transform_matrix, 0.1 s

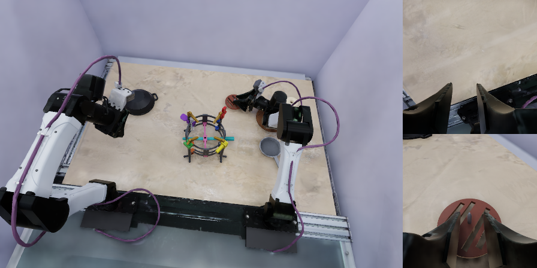R 531 -163 48, 39 92 0, 92 -39 1, 31. L 216 280 203, 38 -18 -91, -42 -91 0, 34. Camera -118 -37 864, 47 3 -88, 10 -99 2
right matrix: -0.004 0.920 0.392 0.531 0.006 -0.391 0.920 -0.163 1.000 0.006 -0.004 0.048; gripper: 0.031
left matrix: 0.826 -0.415 0.380 0.216 -0.375 -0.910 -0.178 0.280 0.420 0.004 -0.908 0.203; gripper: 0.034

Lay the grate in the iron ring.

right matrix: 0.014 0.922 0.388 0.532 0.007 -0.388 0.922 -0.158 1.000 -0.010 -0.011 0.045
